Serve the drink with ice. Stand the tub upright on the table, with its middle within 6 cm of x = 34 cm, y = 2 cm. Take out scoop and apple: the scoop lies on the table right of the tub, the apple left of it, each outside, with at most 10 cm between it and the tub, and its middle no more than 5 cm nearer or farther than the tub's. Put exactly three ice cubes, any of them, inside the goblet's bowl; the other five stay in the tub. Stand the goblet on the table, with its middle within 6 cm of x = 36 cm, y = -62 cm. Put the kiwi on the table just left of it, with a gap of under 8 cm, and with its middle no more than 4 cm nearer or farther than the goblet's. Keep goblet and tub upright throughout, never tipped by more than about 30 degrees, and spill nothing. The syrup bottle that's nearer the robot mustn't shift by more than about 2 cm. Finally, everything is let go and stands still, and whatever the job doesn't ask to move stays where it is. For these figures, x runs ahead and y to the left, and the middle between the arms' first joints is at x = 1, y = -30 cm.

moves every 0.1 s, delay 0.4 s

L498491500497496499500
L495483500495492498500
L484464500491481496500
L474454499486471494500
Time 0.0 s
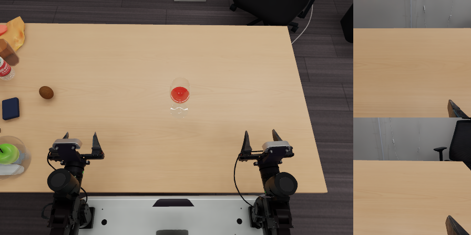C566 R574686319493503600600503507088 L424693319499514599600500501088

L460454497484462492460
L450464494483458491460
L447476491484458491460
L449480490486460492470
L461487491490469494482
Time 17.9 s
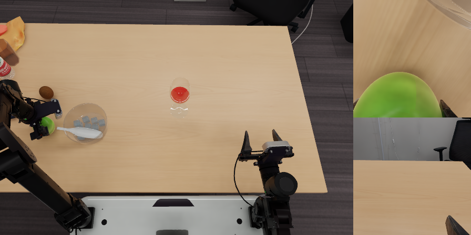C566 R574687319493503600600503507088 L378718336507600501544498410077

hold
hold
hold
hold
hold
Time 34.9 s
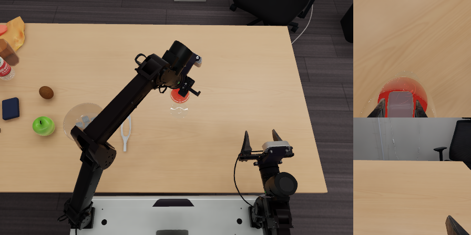C566 R574687319493503600600503507088 L510680360531588537579498438031

L499502499
hold
hold
hold
hold
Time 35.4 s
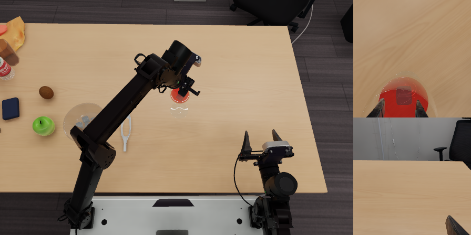C566 R574687319493503600600503507088 L510679360531588537579498438028

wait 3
L499494498501500499500
L497486496503500498500
L494475494504501497500
L493466493506501496500
L480474492507505501500
L467486491506510507500
L449495491507516513500
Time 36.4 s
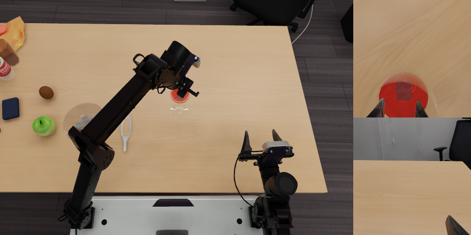C566 R574687319493503600600503507088 L509678359531587537579498438028

L438498490508521515500
L433504488506521512507
L435509488504519508507
L437518488500516504505
L439522488497515502500
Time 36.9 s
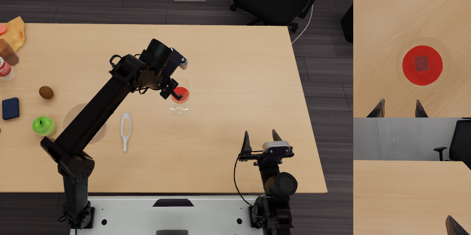C566 R574687319493503600600503507088 L493671354529587539570509429028

L440523488496514500500
L440523486496514500500
L439524485496514500500
L439524484495514500500
L439525483494514500500
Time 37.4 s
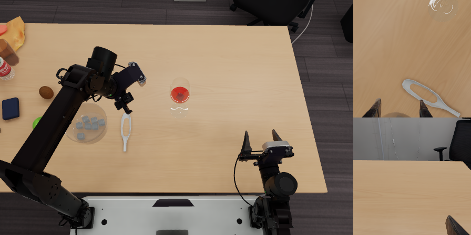C566 R574687319493503600600503507088 L460678348529591531551513415035

L439526482494514499500
L444526483494514499500
L449524484494513499500
L465516488496511498500
L477510491497508498500
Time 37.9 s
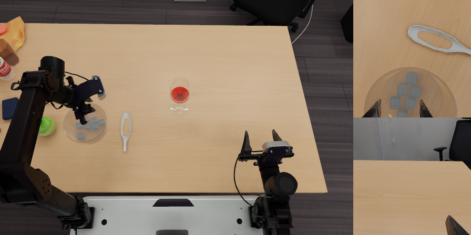C566 R574687319493503600600503507088 L429689342532593519537506407035

L492504494499505498500
L500502496499503498500
L503501497
L504501497
L503500498
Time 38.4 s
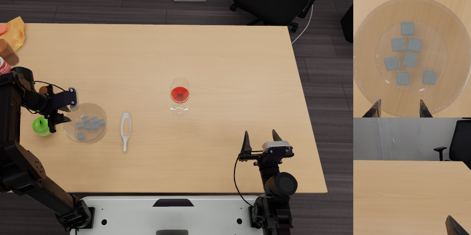C566 R574687319493503600600503507088 L408698337534594509525500403035

L503500498
L503500498
L502500499
hold
hold
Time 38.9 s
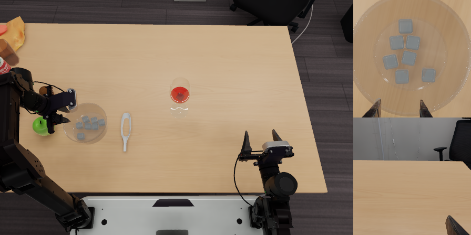C566 R574687319493503600600503507088 L408698337534594508523499403035

hold
L501507500500499507500
L501514500501499513500
L500524503502497525500
L497531505503496534500
L495532508504496530500
L491529509504495523500
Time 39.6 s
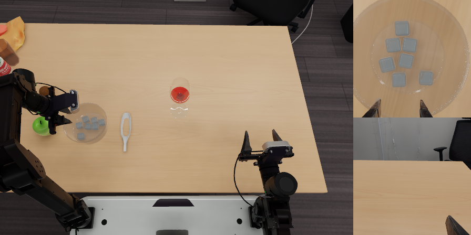C566 R574687319493503600600503507088 L410700336532594506522499402035

L489525509504495514500
L492524508503497508500
L492523507502498504500
L493521507502499503500
L494512506502499503500
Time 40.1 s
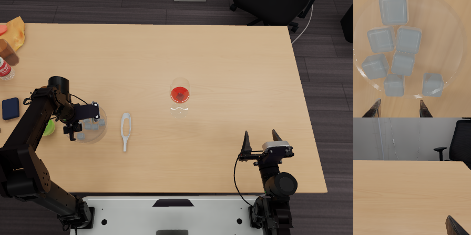C566 R574687319493503600600503507088 L411714336496600507522508403035

L495507502
L496500503502499502482
L496499503502499502482
L496499502501499502489
L496499502501499502493
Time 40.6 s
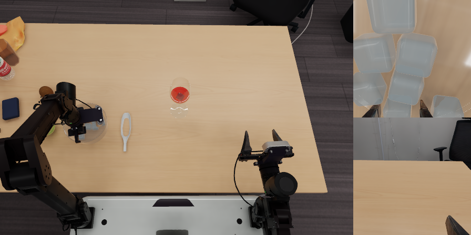C566 R574687319493503600600503507088 L410723337492599508523510403035

L496499502501499502493
L497499502501499501493
hold
hold
hold
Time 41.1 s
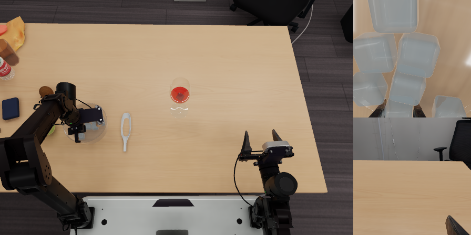C566 R574687319493503600600503507088 L410724338492599509523511403025

hold
L501490499
L502481498501499499490
L507460496502498497490
L511445494502497495490
L532443498504496492490
L550451501504495490490
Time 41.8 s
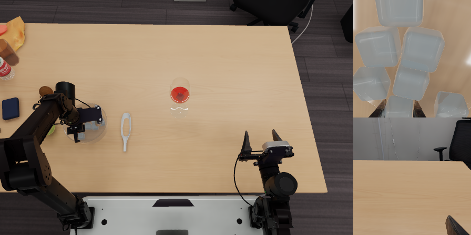C566 R574687319493503600600503507088 L409722338491599510524512404025

L565462505504494487490
L567466509505492487490
L569469511506491487490
L569469512506491487490
L569470512505491487490
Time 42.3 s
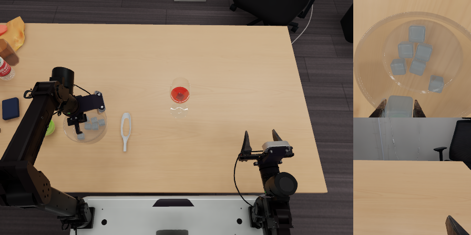C566 R574687319493503600600503507088 L421698340498598518530517406024

L568470513505491487490
L568470513505490487490
L568470513505490487490
L569475512503487486490
L569480511501484485490
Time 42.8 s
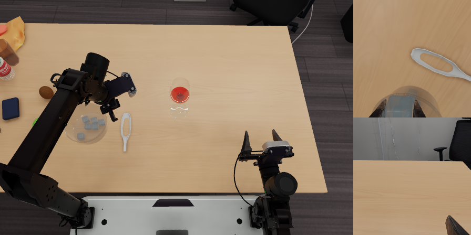C566 R574687319493503600600503507088 L454682346514594530543521412024

L567489509497481483490
L565495507495478482490
L548499504494481485490
L534500503495486489504
L515499503498492494500
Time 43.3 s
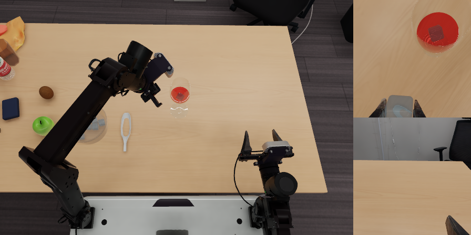C566 R574687319493503600600503507088 L487670352529587540562515423024

L505500501499496498490
L502500501
hold
hold
hold
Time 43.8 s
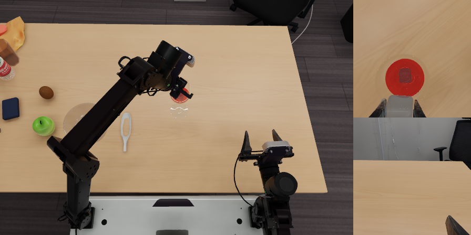C566 R574687319493503600600503507088 L504669354535584541578498437024

hold
hold
hold
hold
L505500506
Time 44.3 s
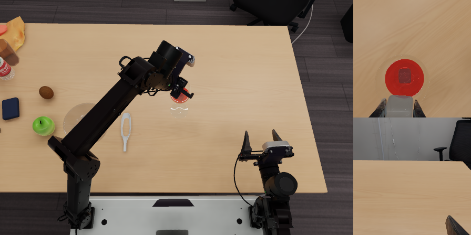C566 R574687319493503600600503507088 L505669354534585541579498438024

L509501512
L509510511
L505517507497500502490
L504519506497500503490
L504520506497500503490
L502518504497500503490
L502516504497500502490
L501509502
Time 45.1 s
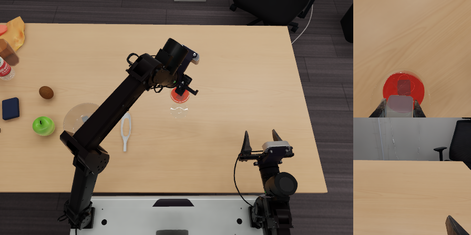C566 R574687319493503600600503507088 L508673358534585540579498438024

L499504501
L499499500500500500514
hold
hold
L499499500500500500492
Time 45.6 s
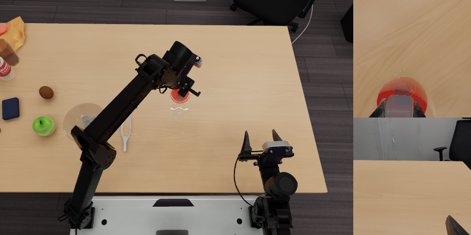C566 R574687319493503600600503507088 L510680360531588537579498438024

L499499500500500500491
L499500499500500500494
hold
hold
L500496501
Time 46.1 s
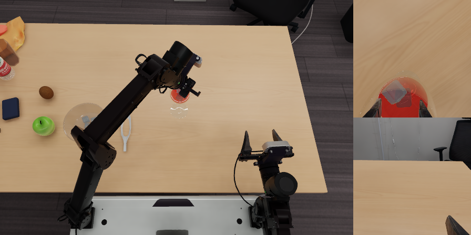C566 R574687319493503600600503507088 L510680360531588537579499438031

L500497501
L500498500
hold
hold
hold
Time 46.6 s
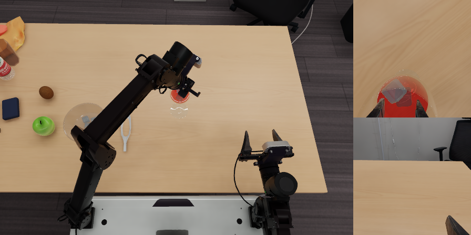C566 R574687319493503600600503507088 L510680360530588537579499438028

hold
L499493498501500499500
L497485496502500498500
L495475494503501497500
L493471492504501496500
L480480490504505502500
L468489491505510507500
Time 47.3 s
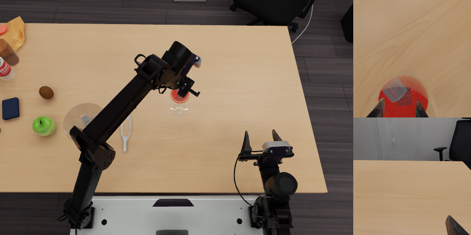C566 R574687319493503600600503507088 L509678360531587538579498438028

L450498491506516513500
L439502489507520516500
L434507488505520513507
L435513488502519509507
L436522488498516505505
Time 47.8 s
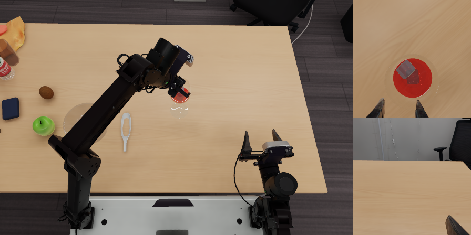C566 R574687319493503600600503507088 L500669355532586541574504433028

L438526488496514502500
L439527487495513501500
L440526486495513500500
L440526485494514500500
L439527484493514500500
